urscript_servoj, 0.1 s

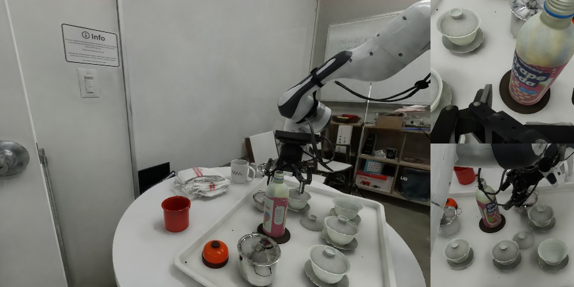R joints -13 60 -3 -76 45 101 35, 634 9 123, -20 75 -64, 96 28 3, 85. Camera 425 611 435, 61 -75 -26, -77 -64 2
servoj([-0.2216, 1.0388, -0.0466, -1.3224, 0.7932, 1.7555, 0.6163])
rq_move(2)

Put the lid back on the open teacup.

servoj([-0.0847, 0.8386, -0.1347, -1.6295, 0.6992, 2.0327, 0.5452])
rq_move(117)
